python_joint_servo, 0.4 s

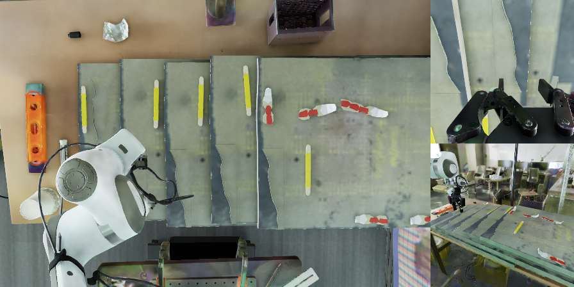R joints 16 19 7 -126 -5 144 27, 509 221 83, -1 -2 -100, 0 100 -2, 60. Camera 614 9 1046, -6 -1 -100, 2 -100 1
arm.servo_j([0.284, 0.324, 0.125, -2.194, -0.094, 2.512, 0.479])
arm.gripper.move(0.060)

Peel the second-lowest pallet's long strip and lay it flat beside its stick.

arm.servo_j([0.254, 0.215, 0.141, -2.389, -0.054, 2.609, 0.405])
